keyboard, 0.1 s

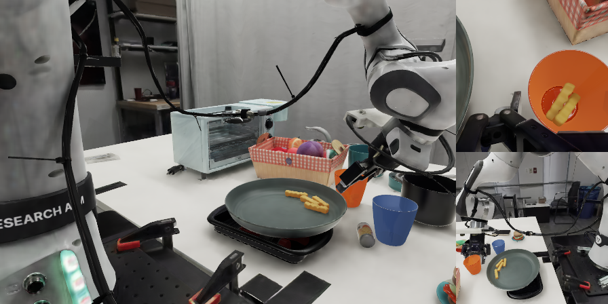R 292 286 709, -35 79 50, 83 1 56, 87. Camera 335, -1 26 97, 100 3 0

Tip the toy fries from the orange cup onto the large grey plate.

> x39
